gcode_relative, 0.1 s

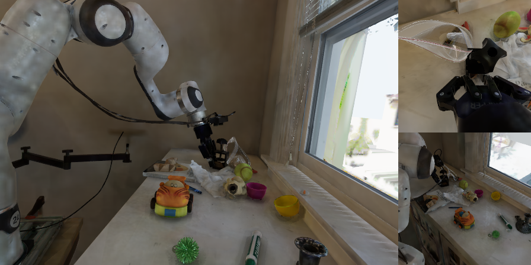R 617 298 18, 35 -24 -91, -57 -82 0, 37. Camera 329 -562 266, 24 96 -14, 97 -23 8

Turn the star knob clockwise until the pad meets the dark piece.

G91 G1 X-3.4 Y2.5 Z7.9 A0.1 B0.3 C-0.4 S37.3
